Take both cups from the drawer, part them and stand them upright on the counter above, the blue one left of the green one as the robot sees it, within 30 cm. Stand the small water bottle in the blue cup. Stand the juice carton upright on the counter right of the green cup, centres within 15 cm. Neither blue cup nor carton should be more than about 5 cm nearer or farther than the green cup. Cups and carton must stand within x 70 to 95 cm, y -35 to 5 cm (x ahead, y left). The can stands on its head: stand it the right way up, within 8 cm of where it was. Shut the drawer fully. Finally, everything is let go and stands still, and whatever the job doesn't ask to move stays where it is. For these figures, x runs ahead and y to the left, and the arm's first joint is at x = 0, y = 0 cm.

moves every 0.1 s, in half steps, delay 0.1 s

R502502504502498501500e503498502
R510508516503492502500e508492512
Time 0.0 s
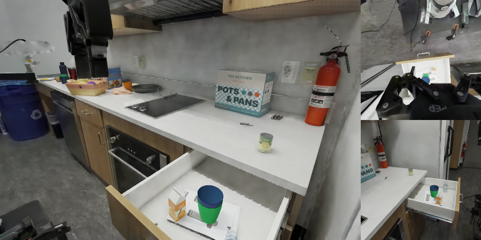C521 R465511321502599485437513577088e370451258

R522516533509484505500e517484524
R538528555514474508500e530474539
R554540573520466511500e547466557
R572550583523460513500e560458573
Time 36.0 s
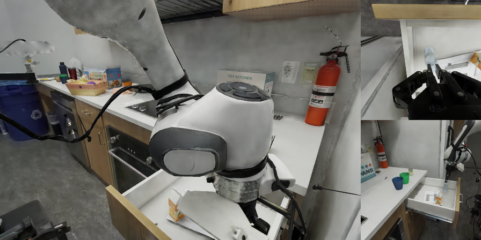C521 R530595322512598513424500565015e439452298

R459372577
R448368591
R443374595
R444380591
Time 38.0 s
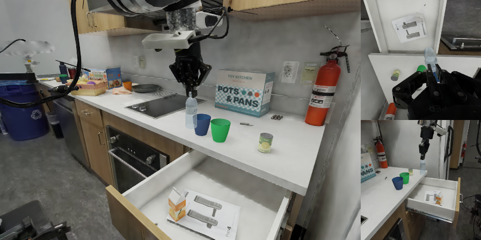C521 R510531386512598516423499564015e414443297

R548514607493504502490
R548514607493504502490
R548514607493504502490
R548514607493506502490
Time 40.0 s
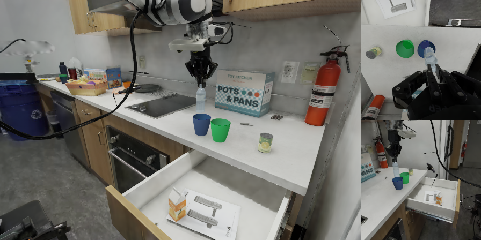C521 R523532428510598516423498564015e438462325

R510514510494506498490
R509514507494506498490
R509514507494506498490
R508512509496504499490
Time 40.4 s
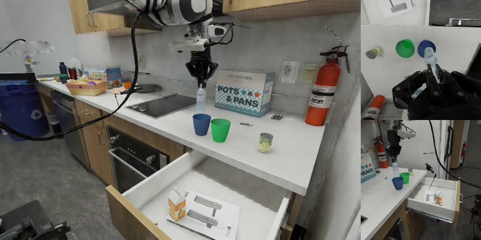C521 R523533428511598515424499565015e439464326

R508506509
R508500506
R507496501
R502494497
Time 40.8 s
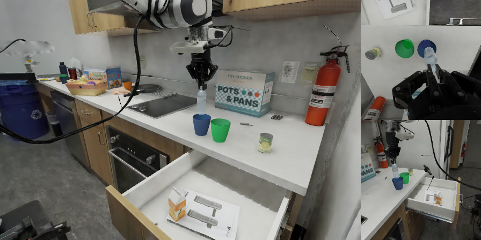C521 R524535430511599513425500566015e440466328

R501496496
R498498496
R497500498
R495500496
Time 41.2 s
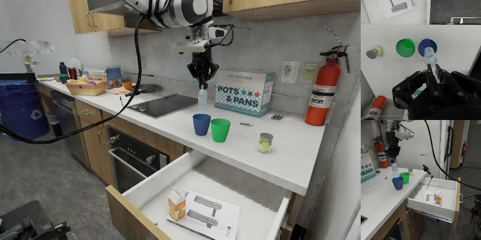C521 R524534430511598513425500566015e440466328

R495500496
R495500496
R497500498
R497500498
R497500498
R497500498
R497520498
R498538496
R500558497
R503570502
R506572505
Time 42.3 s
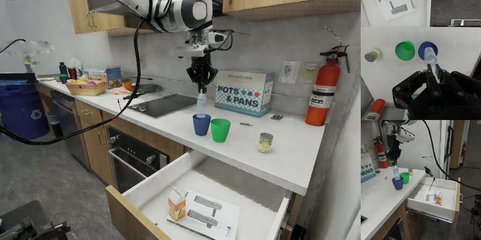C521 R524539428510599511425500566015e440466328

R508568509
R510558510
R508540512
R508532512
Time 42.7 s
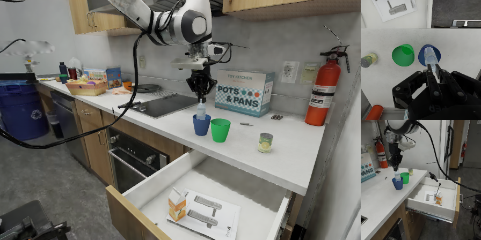C521 R523549428510599511425500566015e440467329

R507526513
R509524515
R510526513
R510526513
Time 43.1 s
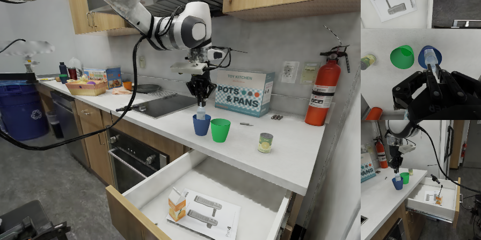C521 R523552428510599511425500566015e441467329

R510528513
R509528515
R509522515
R509518515
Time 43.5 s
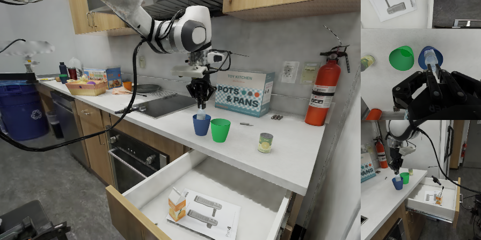C521 R524554427510599511425500566015e441468329

R509518515
R509518515
R507518513
R507518513
R507518511
R505514509
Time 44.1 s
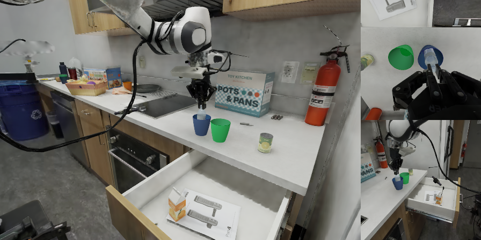C521 R524555428511599512425500566015e441468329

R503502505
R502494501
R502494501
R502494501
R502494501
R502494501
R502494501
R500494503
R499496502
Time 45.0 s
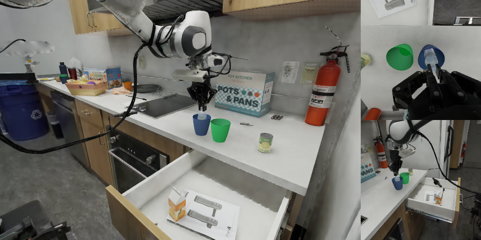C521 R525557429512598513425500566015e442469330

hold
hold
hold
hold
R498500499499500502540
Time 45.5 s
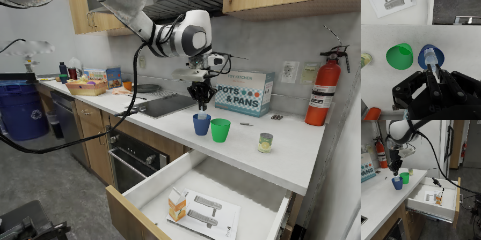C521 R525556429512598513425500566015e442469330

R498500499499500502540
R498498499499500502540
R498500499499500502535
R488478480499500502526
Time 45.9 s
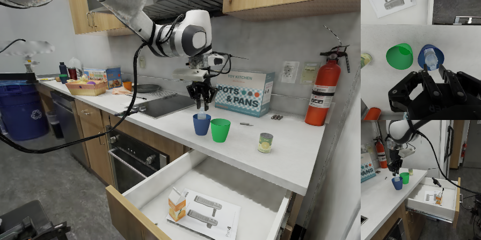C521 R525556429511598513425500566038e442469330

R477458461500502500517
R468470437500504500509
R459490414
R454516397500506500500
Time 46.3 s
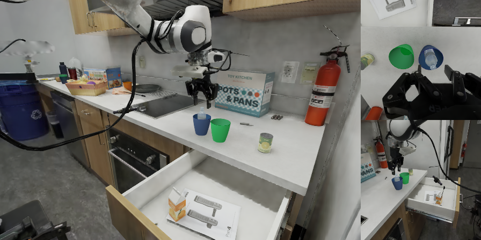C521 R524553427511599513425500566060e440466328

R454534394500506500500
R453544392501506498500
R452546393501506498500
R451544395502506497500
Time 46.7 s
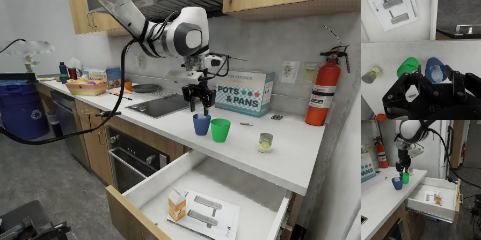C521 R519559413511599511428500569060e435458321

R450540396502506497500
R451538397504506498500
R451538397504506498500
R451538397504506498500
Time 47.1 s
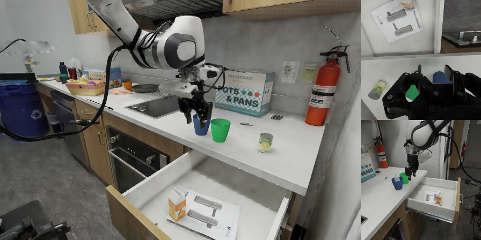C521 R515565402511599510430500571060e432454316

R451538397504506495500
R450538399504506495500
R450538399504504495500
R451538400502504497500
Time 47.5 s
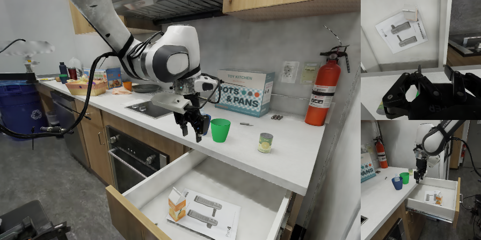C521 R511572390511599510432500573060e429451311

R451536400504504498500
R453536402504506498500
R452536403504506495500
R454534407504504495500
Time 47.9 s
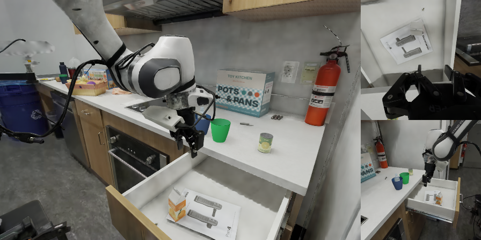C521 R506579377511599510434500575060e426448307

R456530417504504495500
R462522429
R469510450
R472506458
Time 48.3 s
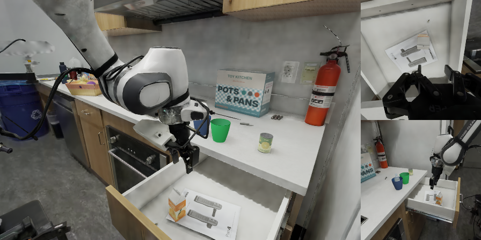C521 R502585366512599510436500577060e425447305

R476504463
R477506464504502495500
R480506464
R480504467
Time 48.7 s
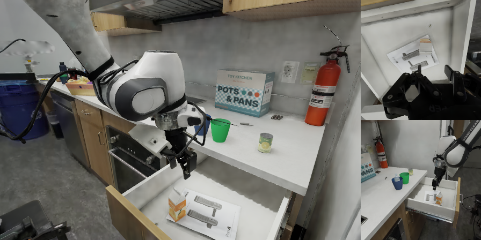C521 R500587363512599510437500577060e424447304

R479504468
R481502469
R481502469
R483500474
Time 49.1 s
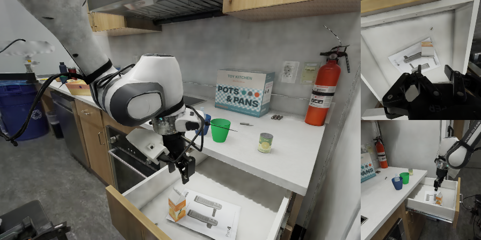C521 R499588360512599510437500578060e424446303

R483498479
R485494483
R486494486
R488494486
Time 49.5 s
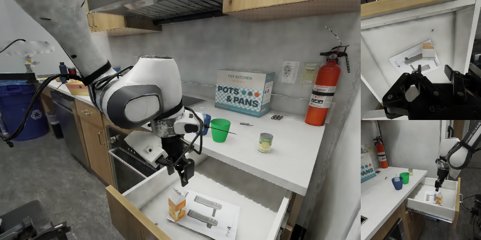C521 R499589359512599510437500578060e424446303

R488494486
R489494488
R491494493
R494496498
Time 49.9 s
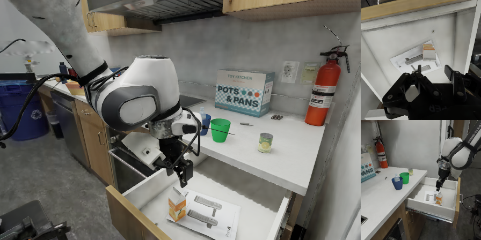C521 R498588357513599511437500578060e423446302

R496498502
hold
R502502504
R503504502
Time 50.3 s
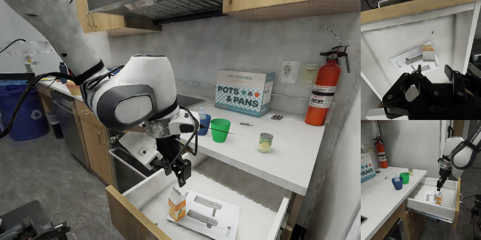C521 R497588357514598511437500577060e422445301

R503504502
R503504502
R503504502
R503504502
R503504502
R503504502
R506522502499496502500
R510540503499488502500
R512560504499488502500
R512572504500490500500
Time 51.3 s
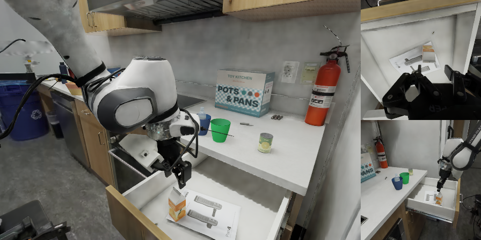C521 R497590357513598511435500576060e424446302

R512576504500494500500
R509570505
R508558506
R508538506
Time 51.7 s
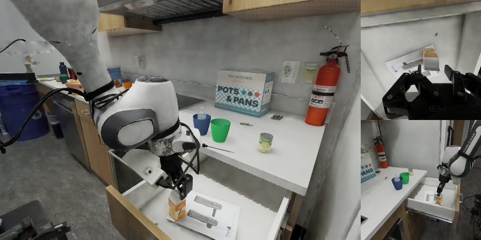C521 R497600357513599512433500574060e431450307

R508528506
R508522506
R506520505
R506520502
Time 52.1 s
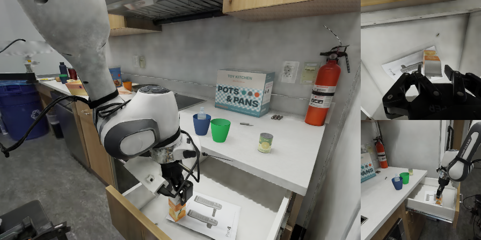C521 R498605357513599512433500574060e435453310

R506522502
R506522502
R505520504
R505514504
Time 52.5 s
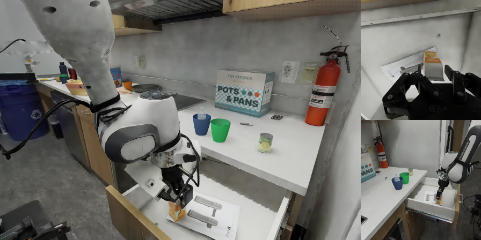C521 R498609357513599512433500574060e437455311

R505508504
R505504504
R506500502
R504500501
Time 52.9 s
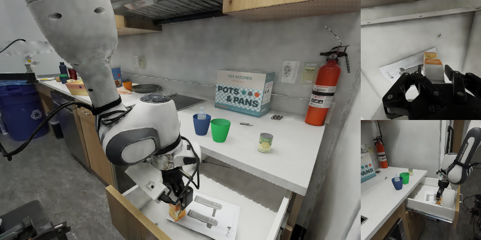C521 R498610357513599512432500574060e438456312

hold
hold
hold
hold
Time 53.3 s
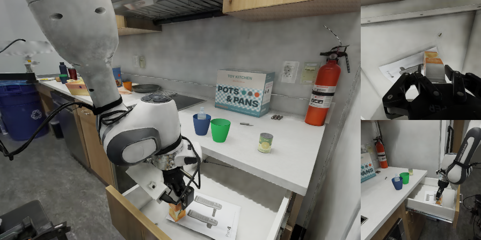C521 R498610357513598512432500574060e438456312

R499500502500500500460
R500498500500500500460
R500498500500500500460
R500498500500500500460
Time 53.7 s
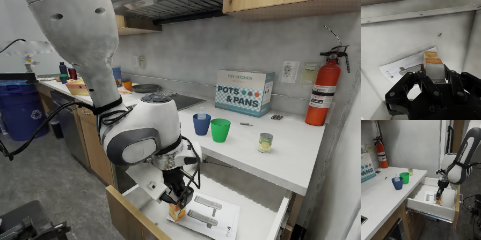C521 R498610357513598512432500573039e438456312

R509458507500498500461
R519420515500496500462
R540386529499492502463
R554362538499488502463
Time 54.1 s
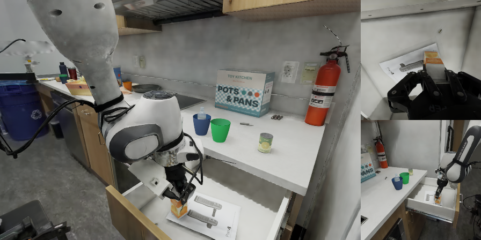C521 R501606359513598513432500573037e437454311

R565352541496486502490
R569356542496484502490
R570364540496484502490
R572372541496484502490
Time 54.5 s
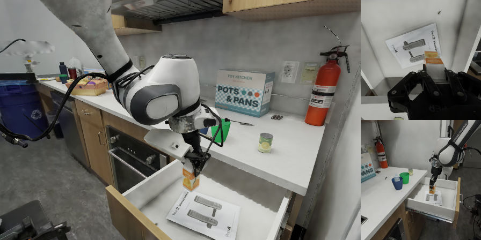C521 R511586368513598515427499568037e431450306

R573376540493484502490
R576378540493484502490
R573394537493484502490
R571410533493484502490
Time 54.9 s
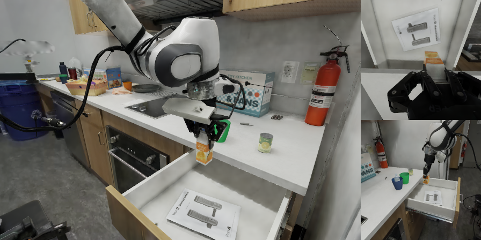C521 R523564377511598517421499561037e430449305

R571438533492484501490
R574458538492482501490
R579482542492480501490
R584496546493478502490
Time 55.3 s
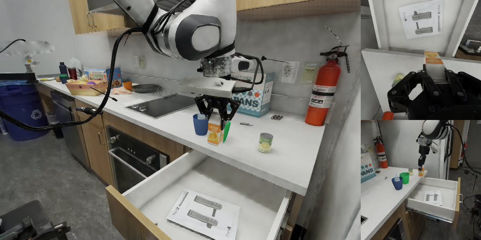C521 R531555383511598518417499555037e433451307

R585514547493476502490
R585526547493474502490
R562522534493482502490
R552530531495484503490
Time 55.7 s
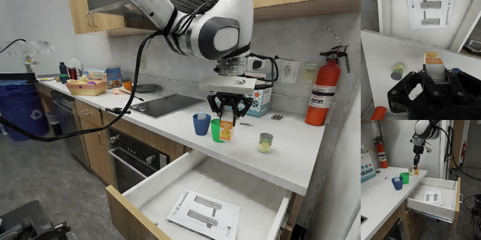C521 R543557390509598518410500544037e442459313

R543532526495486503490
R538532523495488503490
R529522515495492503490
R520522511494494501490
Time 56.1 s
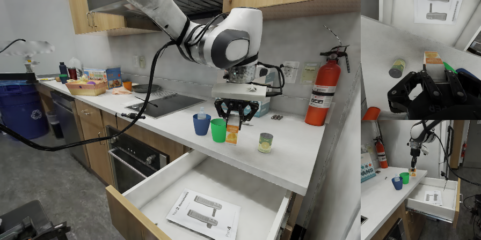C521 R548562393507598518408500539037e448464316

R512518504494496501490
R508518503494496501490
R507516501
R507514501
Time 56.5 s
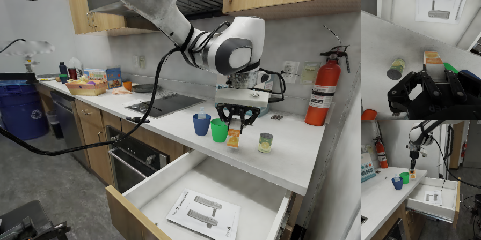C521 R549567395506598518407499537037e451468318

R507514501
R509512502
R509512502
R509506502
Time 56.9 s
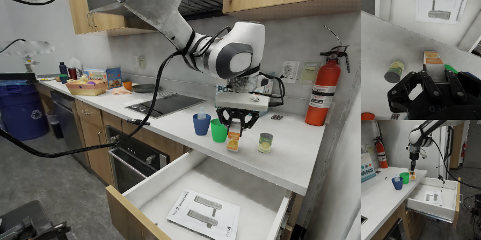C521 R549569395505598517407498537037e452469318

R509502502
R507498501
R507498501
R507498501
R507498501
R506498499
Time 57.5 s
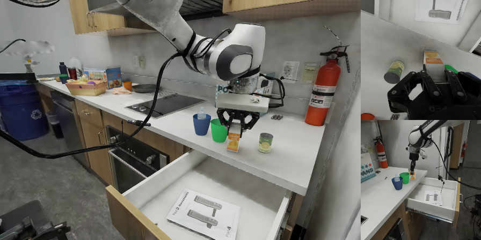C521 R550570395505598517407499537037e452470319

R504498498
hold
hold
hold
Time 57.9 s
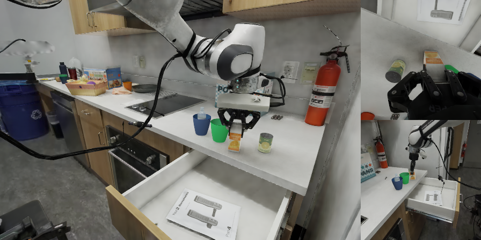C521 R551570395506598516407500536037e453470319

hold
hold
R497500500499500502521
R497500500499500502521
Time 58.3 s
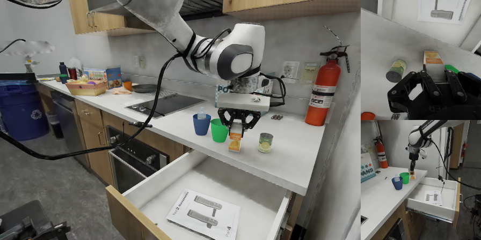C521 R551570395507598516407500536037e453470319

R497500500500500500521
R497500498499500502514
R489488479499500502505
R482476458
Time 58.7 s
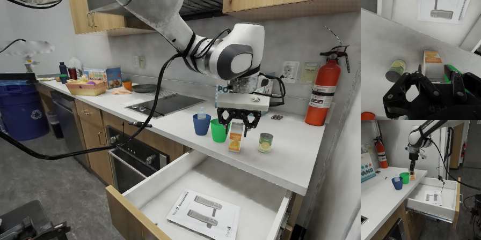C521 R551570395506599516407500536058e452470318

R471464434
R460454412
R441462400499502502500
R428472394
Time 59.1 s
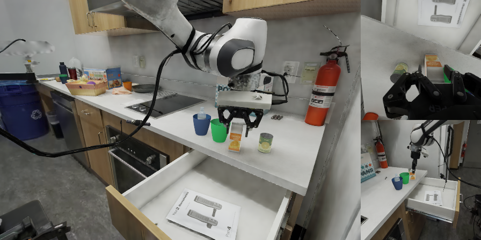C521 R550567389506599515407500538058e450466316

R416492400499504502500
R412506405
R411516409501506498500
R410518411501508498500
